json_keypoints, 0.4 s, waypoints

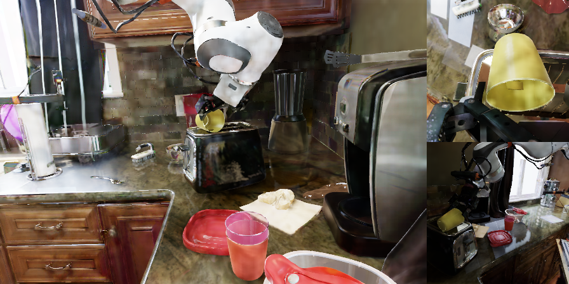R 654 273 227, 6 76 -64, 99 -11 -3, 88. Camera 231 -399 365, 51 82 -27, 84 -54 -5
{"arm": {"points": [646.8, 181.8, 303.9, 600.2, 279.0, 228.4, 707.9, 267.5, 224.9]}}

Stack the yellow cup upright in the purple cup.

{"arm": {"points": [641.7, 182.1, 290.0, 595.2, 278.5, 213.3, 703.1, 268.9, 212.3]}}
